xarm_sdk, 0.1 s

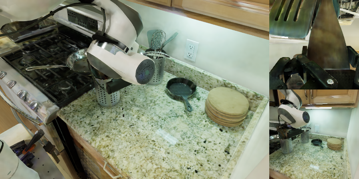R 477 80 294, 25 90 -35, -96 27 0, 72. Camera 77 -473 706, 55 50 -67, 67 -74 0
arm.set_servo_cartesian([476.6, 79.6, 294.2, -179.4, 69.5, -105.0])
arm.set_gripper_position(694)

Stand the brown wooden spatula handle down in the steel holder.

arm.set_servo_cartesian([484.1, 78.8, 287.4, -178.9, 70.0, -105.6])
arm.set_gripper_position(306)
